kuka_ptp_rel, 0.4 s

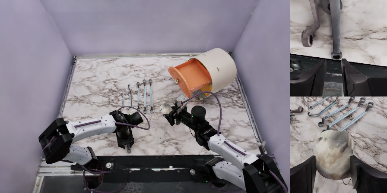R joints 32 62 23 25 -18 -6, 266 -78 139, 62 75 -25, 77 -63 1, 54. L joints -52 81 46 -55 -1 -72, 102 127 38, 2 1 -100, 33 -95 0, 28. Camera -150 -16 954, 52 7 -85, 9 -100 -3

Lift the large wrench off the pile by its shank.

R: GRIP(49.4)
L: PTP_REL {A1 -0.20, A2 1.30, A3 -2.08, A4 2.44, A5 -0.16, A6 -0.18}
L: GRIP(28.9)
